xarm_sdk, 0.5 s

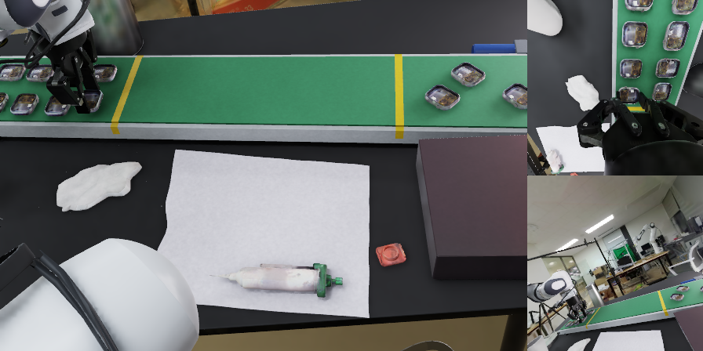R 600 227 75, 2 1 -100, 100 -2 2, 46. Camera -123 -204 748, 63 14 -76, 9 -99 -11
arm.set_servo_cartesian([600.3, 227.4, 74.9, 179.0, -0.4, 88.6])
arm.set_gripper_position(443)

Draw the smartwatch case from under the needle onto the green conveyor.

arm.set_servo_cartesian([602.7, 228.1, 64.1, 180.4, -0.1, 88.5])
arm.set_gripper_position(56)
